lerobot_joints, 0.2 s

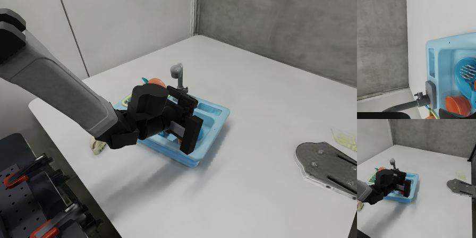R joints -16 128 64 45 -17 84, 555 -67 195, 95 3 -32, -32 -1 -95, 74. Camera 214 -394 568, 53 51 -68, 70 -72 0
{"j1.pos": -16.4, "j2.pos": 127.6, "j3.pos": 63.6, "j4.pos": 44.9, "j5.pos": -17.5, "j6.pos": 84.5, "grip.pos": 100}

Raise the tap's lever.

{"j1.pos": -16.3, "j2.pos": 127.5, "j3.pos": 63.0, "j4.pos": 45.2, "j5.pos": -17.4, "j6.pos": 84.7, "grip.pos": 99}
